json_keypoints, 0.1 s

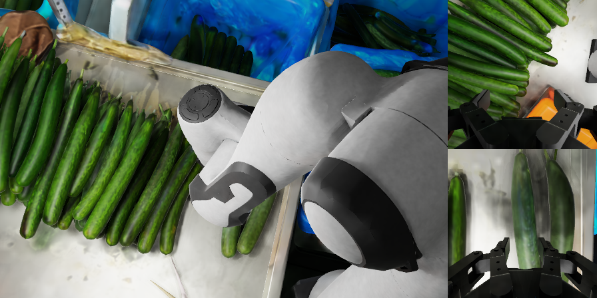R 284 -131 362, -11 -17 -98, -54 -82 20, 40. L 331 285 632, -1 1 -100, -100 -1 1, 85. Camera -29 -37 1440, 33 -7 -94, -21 -98 0
{"right": {"points": [297.1, -110.2, 479.1, 300.4, -106.4, 355.6, 268.3, -155.3, 367.6]}, "left": {"points": [331.5, 283.0, 751.7, 278.2, 284.3, 632.1, 383.1, 285.0, 631.4]}}

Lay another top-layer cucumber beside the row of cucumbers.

{"right": {"points": [303.7, -134.7, 528.1, 306.2, -129.0, 404.6, 271.1, -175.9, 416.1]}}
